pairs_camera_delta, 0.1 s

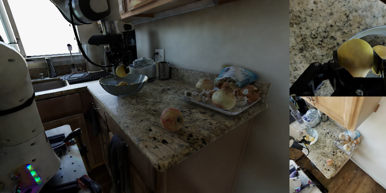R -109 -125 684, 13 85 51, -85 -17 50, 56. Camera 305, -4 -93 -37

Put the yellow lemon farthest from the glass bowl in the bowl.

position x=-30 y=+27 z=+84 rotation rx=+0.4 ry=-4.8 rz=-2.5 grip=-40
